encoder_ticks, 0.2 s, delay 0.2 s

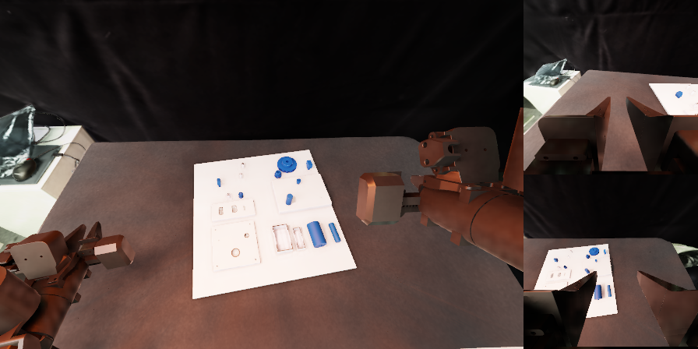R joints 1 69 74 -44 -1 0, 350 -241 276, 76 3 -64, 3 -100 -1, 59. L joints 10 63 19 26 -1 0, 340 313 138, 93 18 -31, 19 -98 0, 23. Camera 164 -24 556, 59 -2 -81, -2 -100 1
2056,2837,2886,1544,2032,2047,59,2163,2765,2260,2348,2042,2050,23

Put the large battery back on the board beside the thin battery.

done
